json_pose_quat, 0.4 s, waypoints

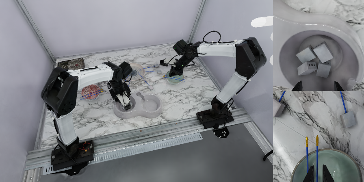R 306 -243 86, 22 30 -93, 84 -54 3, 12. L 202 98 76, -4 -15 -99, -18 97 -14, 44. Camera -263 151 768, 58 -16 -80, -27 -96 0
{"right": {"position": [0.306, -0.243, 0.086], "rotation": [0.081, -0.860, -0.474, -0.174], "gripper": 0.012}, "left": {"position": [0.202, 0.098, 0.076], "rotation": [0.024, 0.087, -0.993, 0.075], "gripper": 0.044}}

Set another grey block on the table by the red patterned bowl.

{"right": {"rotation": [0.080, -0.860, -0.474, -0.174]}, "left": {"position": [0.196, 0.104, 0.075], "rotation": [0.043, 0.292, -0.953, 0.065]}}
